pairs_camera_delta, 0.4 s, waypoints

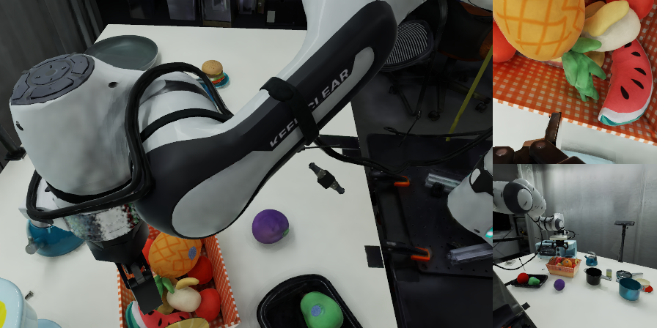R -159 176 524, -1 72 69, 57 57 -59, 88. Camera 668, 0 -68 -74

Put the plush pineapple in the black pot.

position x=+25 y=-42 z=+26 rotation rx=+12.1 ry=-25.5 rz=-24.8 grip=+1
